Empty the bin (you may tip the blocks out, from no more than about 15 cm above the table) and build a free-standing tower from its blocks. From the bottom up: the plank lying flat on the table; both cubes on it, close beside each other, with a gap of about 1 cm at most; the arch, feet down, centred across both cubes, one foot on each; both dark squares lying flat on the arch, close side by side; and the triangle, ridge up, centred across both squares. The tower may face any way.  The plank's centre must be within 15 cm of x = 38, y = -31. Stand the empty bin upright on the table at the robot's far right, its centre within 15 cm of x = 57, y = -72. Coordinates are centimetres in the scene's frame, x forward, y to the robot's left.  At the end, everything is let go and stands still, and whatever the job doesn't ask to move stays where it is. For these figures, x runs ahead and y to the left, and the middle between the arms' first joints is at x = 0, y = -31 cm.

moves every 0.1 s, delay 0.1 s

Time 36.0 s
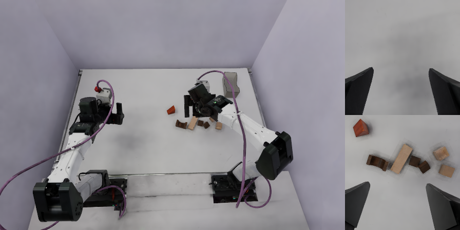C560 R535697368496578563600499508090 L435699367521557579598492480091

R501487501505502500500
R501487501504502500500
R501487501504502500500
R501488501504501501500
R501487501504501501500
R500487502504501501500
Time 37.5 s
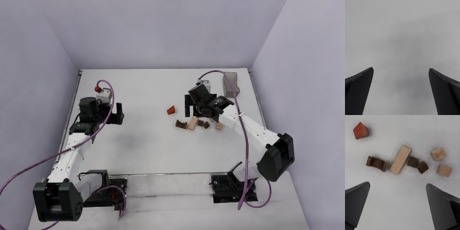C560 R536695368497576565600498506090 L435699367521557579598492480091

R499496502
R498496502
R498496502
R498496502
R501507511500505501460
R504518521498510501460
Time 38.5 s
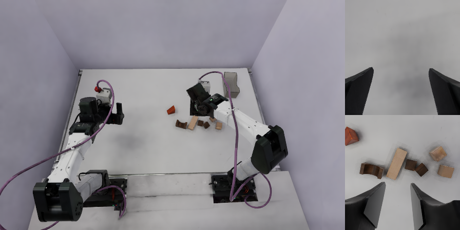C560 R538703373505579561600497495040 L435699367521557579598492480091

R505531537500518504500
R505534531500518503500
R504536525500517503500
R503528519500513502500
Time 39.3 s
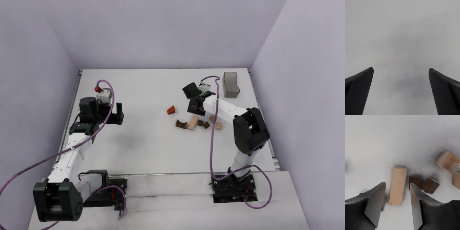C560 R539720384518582555596498470039 L435699367521557579598492480091

R505521507500507500500
R506520505499506500500
R507520503499505499500
R507521502498505499500
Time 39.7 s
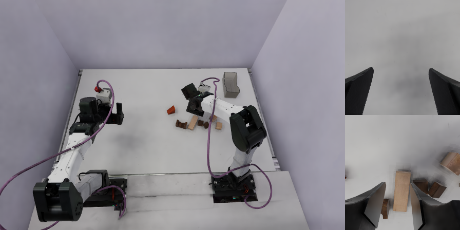C560 R538723386519582555594500466039 L435699367521557579598492480091

R508522502498505499500
R508522500497505498500
R509519500498504498500
R509516499498503498500
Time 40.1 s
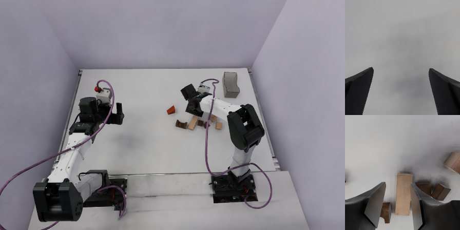C560 R538726386520582554593501463039 L435699367521557579598492480091

R509513499498503498500
R509513499498502498500
R509514498498502498500
R509513498498502498500
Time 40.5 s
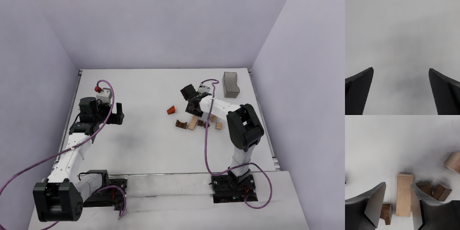C560 R538726387521582554593501463039 L435699367521557579598492480091

R509514498497502498500
R510514498497502498500
R510514497497502498500
R509514497497502498500
R509514497497502498500
R509514497497502497500
R509514497497502497500
R509514497497502497500
R509514497497502498500
R509514497497501498500
R509514497497501497500
R509514497497501497500
R509514497497501497500
R509514497497501498500
R509514497497501497500
R509513497497501498500
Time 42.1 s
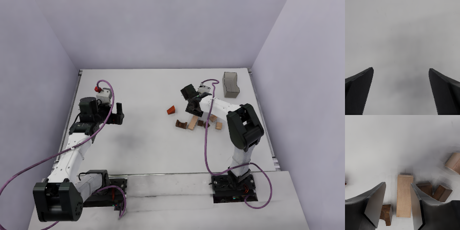C560 R538726387521581554592502462039 L435699367521557579598492480091

R508512497497501498500
R508512497497501498500
R507511497497501498500
R507511497497501498500
R507511497497501498500
R507511497498501498500
R507510497498501498500
R508515497498501498500
R509519497498501498500
R509522497497501498500
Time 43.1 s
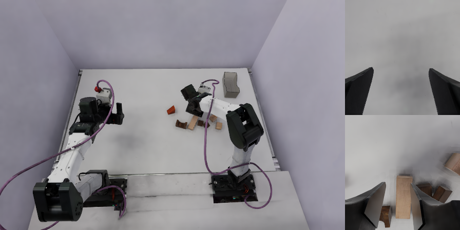C560 R538727387521581554592501462039 L435699367521557579598492480091

R509520498497501498500
R508519499498501498500
R507518498
R507517497
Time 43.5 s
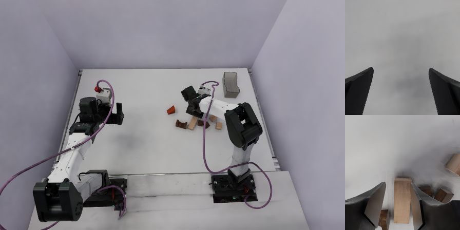C560 R539730387522582553592501461039 L435699367521557579598492480091

R507518497
R507518497
R507516497
R507514497498501498500
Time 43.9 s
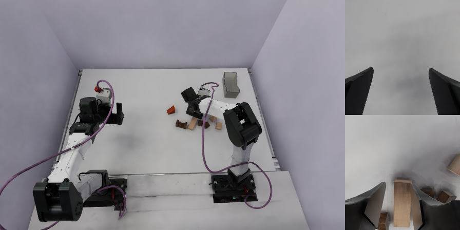C560 R539732387522582554592501461039 L435699367521557579598492480091

R507512497
R507511497
R507511497498501498500
R507511497497500498500
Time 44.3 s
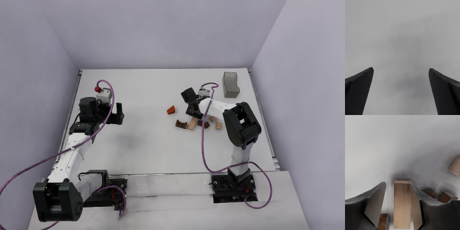C560 R539733387522581554592501461039 L435699367521557579598492480091

R507511496497500498500
R507511496497501498500
R507511496498501498500
R507511496498501498500
R507511497497500498500
R507511496497500498500
R507511496497500498500
R507510496497501498500
R507510496497501498500
R507510496497501498500
R507510496497500498500
R507510496497500498500
R507510496498500498500
R507510496498501498500
R507510496497501498500
R507510496497500498500
R507510496497500498500
R507510496497500498500
R506510496497500498500
R507510496497500498500
R506510496497500498500
R506510496497500499500
R506510496497500498500
R506510496497500498500
R506510496497500498500
R506510496497500498500
R506510496497500498500
R506510496497500499500
R506510496497500499500
R506510495497500499500
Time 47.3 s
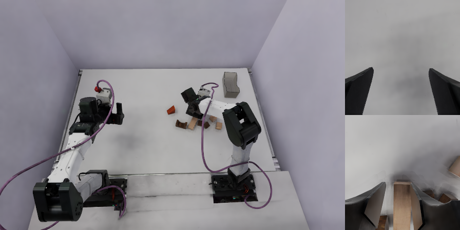C560 R539733388522581554592501461039 L435699367521557579598492480091

R505510494497500499500
R504510493497500499500
R504510493496500499500
R503510493496500499500
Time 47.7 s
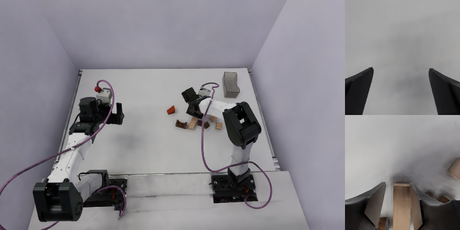C560 R540733388523581555592501460039 L435699367521557579598492480091

R503509492496500499500
R503509492496500499500
R504505491496500499509
R504501490496500499509
R504503490496500499507
R504505490496500499500
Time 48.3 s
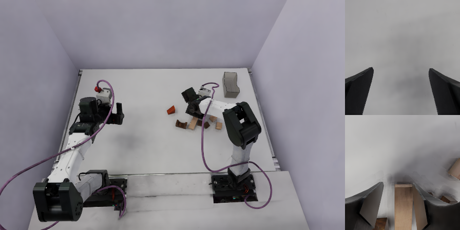C560 R540733388523581555592501460047 L435699367521557579598492480091

R502506492497500499500
R500507495
R499504496
R498501497
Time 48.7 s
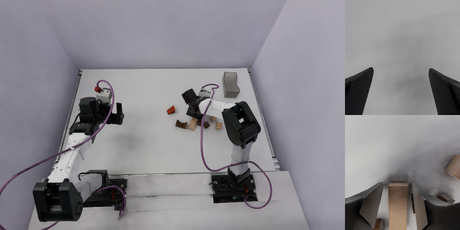C560 R541736386525582552592498460047 L435699367521557579598492480091

R498498499
R497497500
R497497500
R497496500
R497496500
R497496500
R497496500
R497496500
R497496500
R497496500
R497497500
R497497500
R497497500
R497497500
R498497500
R498497500
R498497500
R497496501
R498496500
R498496501
R498497501
R498496501
R498497500
R497497500501499502469
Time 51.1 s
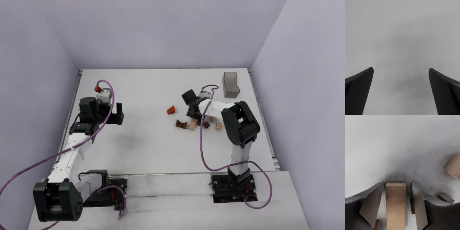C560 R542737386525582551592497460047 L435699367521557579598492480091

R497496500501499502469
R498496500500500501478
R498496500500499501488
R498496500500499501488
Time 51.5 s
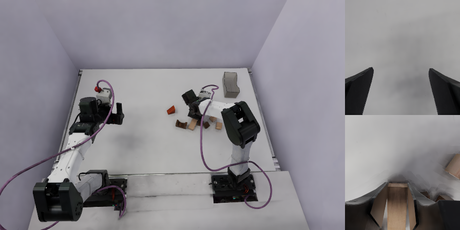C560 R542737386525582552592498460030 L435699367521557579598492480091

R498496500500499501488
R498479500
R498461500
R488450499500492501490
R477442503502486502490
R465452501502479502490
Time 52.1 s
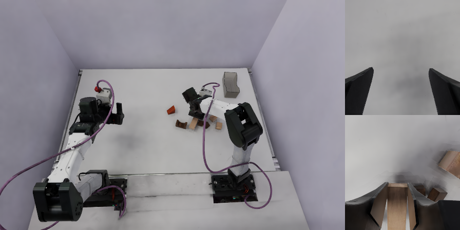C560 R541730385524583551592497461030 L435699367521557579598492480091

R457466495500474500490
R451478492499471499490
R449481493499471499490
R448482496500471500490
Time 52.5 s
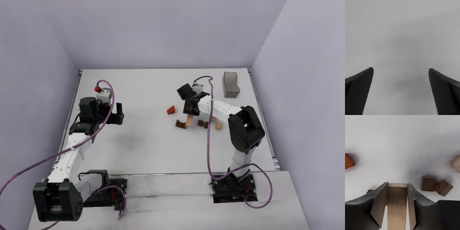C560 R530721384511582556598498483030 L435699367521557579598492480091

R447484498500471501490
R446490498500471500490
R445496498499470500490
R444498497500470500490
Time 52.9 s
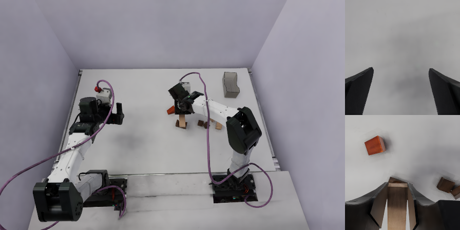C560 R516717381496582556600499509030 L435699367521557579598492480091

R443498498500470501490
R441497499501470502490
R439497500502470502490
R439500499502470503490
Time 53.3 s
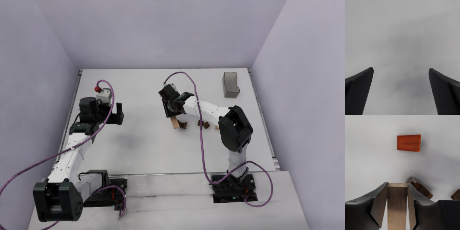C560 R502718379482584551594498535030 L435699367521557579598492480091

R440502498502470503490
R444506499502471503490
R449507500502474503490
R455506501502477504490
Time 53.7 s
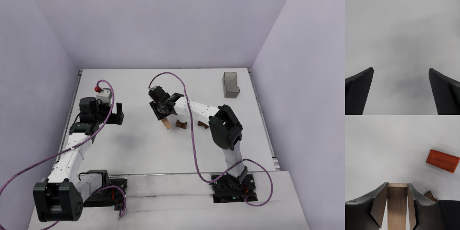C560 R488721377470585544581499558030 L435699367521557579598492480091

R465508502502481504490
R472507503503484504490
R478507504503487504490
R480507504503490504490
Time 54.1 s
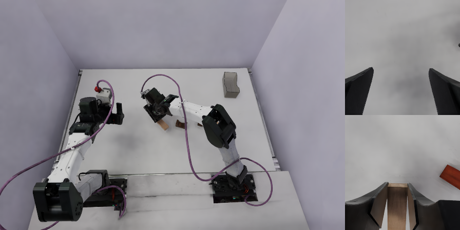C560 R482725376464585538572499570030 L435699367521557579598492480091

R481508504502491504490
R483510503501492504490
R485511501501492503490
R486512501501492503490
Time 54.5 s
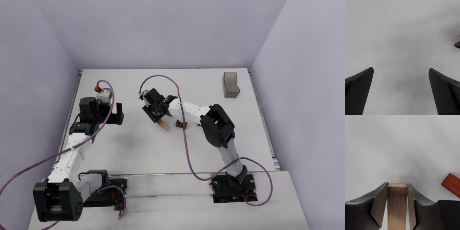C560 R480727377461584537568499574030 L435699367521557579598492480091

R487510501501493503490
R489510500501494502490
R491510499500495501490
R492509499500496501490
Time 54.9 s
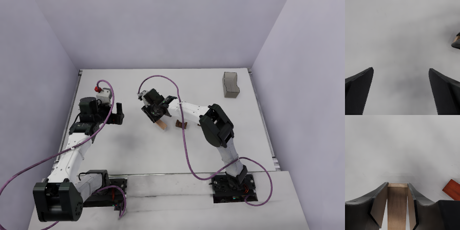C560 R478728377458583537565499576030 L435699367521557579598492480091

R492508499500497501490
R492508499500497501490
R492508499500497502490
R492507499500497502490
R492508499500497501490
R493507499500497501490
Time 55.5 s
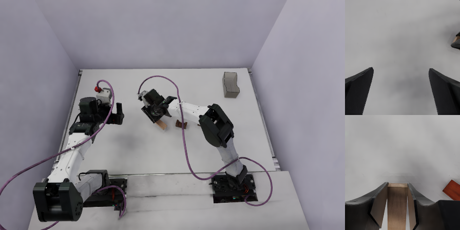C560 R479728377458583537565499576030 L435699367521557579598492480091

R492506499500497501490
R492506499500497501490
R492506500500497501490
R492506499500497501490
R492506499500497501490
R492506499500497501490
R492506499500497501490
R492506500500497501490
R493505500500497502490
R493502500500498502490
R494498501501498502490
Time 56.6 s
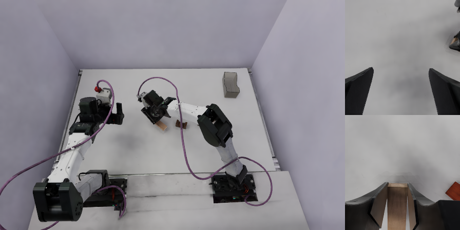C560 R478731377459584535564499577030 L435699367521557579598492480091

R495498501
R495498501
R495498501
R495498501
R495498501
R495503501
R496506502501499503490
R497509502
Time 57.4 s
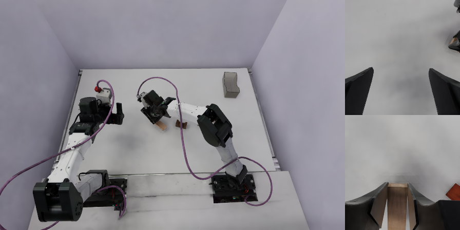C560 R477731377457583536563499578030 L435699367521557579598492480091

R499509501
R500511500
R501511500
R502513500
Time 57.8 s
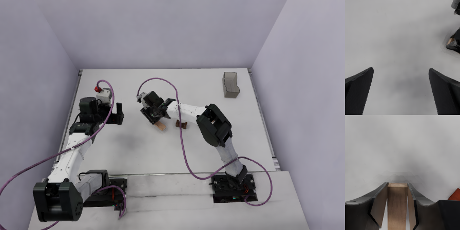C560 R476732377455582536563500578030 L435699367521557579598492480091

R503515500
R502512500
R502509500
R502505500
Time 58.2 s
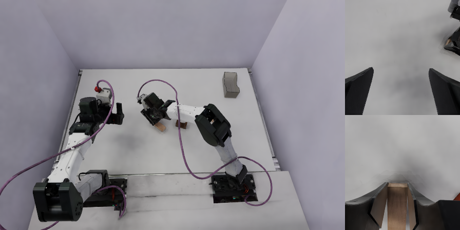C560 R476735377455582536562500578030 L435699367521557579598492480091

R502504500
R503504500
R503504499
R503504499
R503504499
R503504499
R503504499
R503504499
R503504499
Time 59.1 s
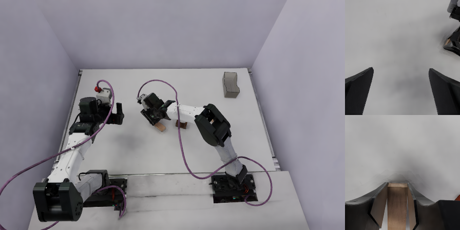C560 R476735377455582536562500578030 L435699367521557579598492480091

R502502500
hold
hold
hold
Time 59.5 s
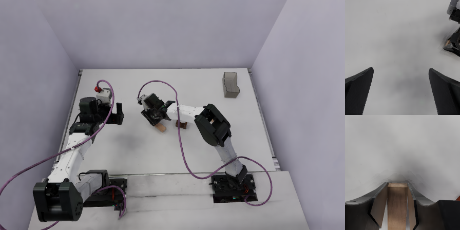C560 R477736377456582536562500578030 L435699367521557579598492480091

R500500501500500500527
R500500501500500500527
R500500500500500500523
hold
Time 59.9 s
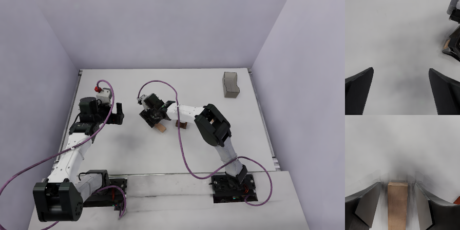C560 R477736377455582535562500578055 L435699367521557579598492480091

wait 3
R500481500
R500462500
R517449502500501500500
R532436505501503501500
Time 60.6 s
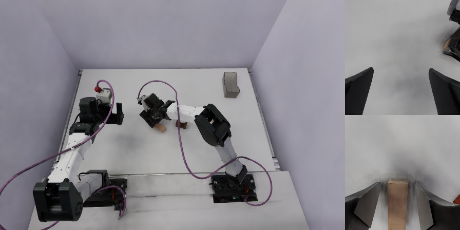C560 R477736376457584534562500578055 L435699367521557579598492480091

R544440506501504501500
R553451508501505501500
R556471505499505499500
R544488499497503497500
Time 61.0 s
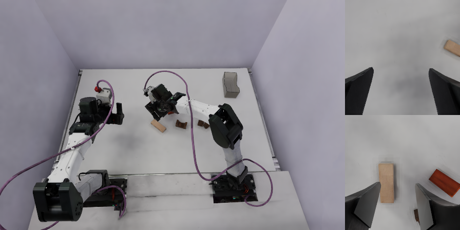C560 R487720379456581538565500576055 L435699367521557579598492480091

R542492497497502497500
R542488498498502499500
R549484499499503499500
R541480502500503500500
